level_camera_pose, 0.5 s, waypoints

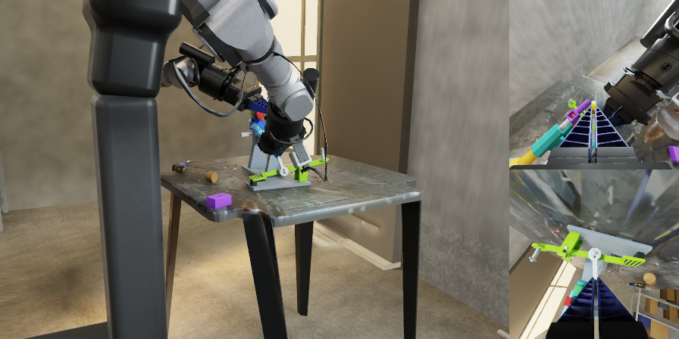R 63 233 1219, 1 67 74, -88 36 -31, 7. L 59 122 1228, 86 37 -34, -41 13 -90, 7. Camera 325, 0 22 98, 100 0 0
R516558555501567574412536469007 L515530557586537466459513410007

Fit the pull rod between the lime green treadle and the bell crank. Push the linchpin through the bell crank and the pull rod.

R517558555495570572410527467000 L515530557586537466459513410000
